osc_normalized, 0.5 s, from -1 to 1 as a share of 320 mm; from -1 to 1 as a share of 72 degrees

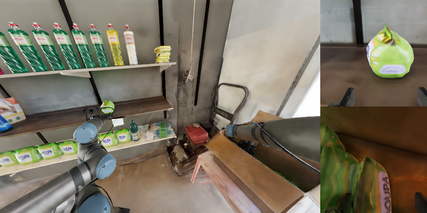R 376 -504 56, -28 29 -91, 72 69 0, 87. L 416 489 437, 87 45 -21, 46 -89 0, 87. Camera -101 -26 761, 89 14 -43, 12 -99 -7

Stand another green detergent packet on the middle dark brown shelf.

[-0.001, 0.000, -0.019, 0.000, 0.000, 0.000, -1.00, 0.000, 0.000, 0.000, 0.000, 0.000, 0.000, -1.00]
